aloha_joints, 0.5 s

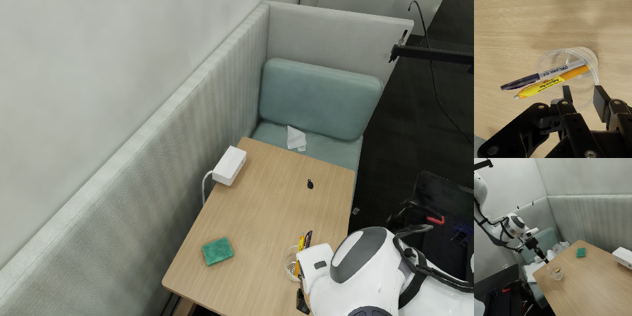R joints 66 35 -26 -139 -41 158 77, 355 202 126, 20 -44 -87, -5 88 -46, 29. Camera 410 490 796, 33 -57 -75, -83 -55 5
[1.155, 0.611, -0.446, -2.429, -0.723, 2.749, 1.343, 0.33]

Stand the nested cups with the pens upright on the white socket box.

[1.015, 0.618, -0.315, -2.379, -0.686, 2.731, 1.076, 0.33]
